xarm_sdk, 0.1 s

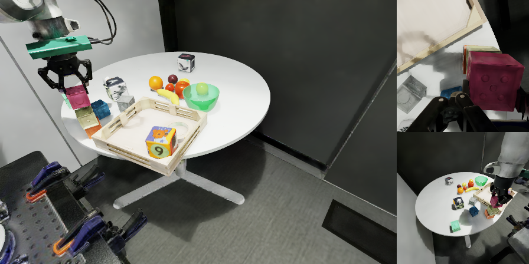R 371 246 171, -3 -2 -100, -97 26 2, 48. Camera 207 -418 487, 56 51 -66, 66 -75 -2
arm.set_servo_cartesian([371.0, 246.4, 170.9, 178.7, -1.4, -105.0])
arm.set_gripper_position(488)

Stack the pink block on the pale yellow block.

arm.set_servo_cartesian([371.6, 250.9, 158.0, 179.6, 0.0, -105.1])
arm.set_gripper_position(83)
